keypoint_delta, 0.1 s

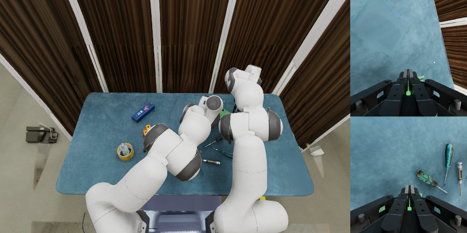R 363 1051 673, -24 84 -48, -40 -54 -74, 1. L 260 1042 730, 22 85 48, 39 -53 76, 2. Camera 1133, 1 84 55, 100 -1 0

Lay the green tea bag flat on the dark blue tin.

R455483502490497502492501510 L474488495511505487512500494
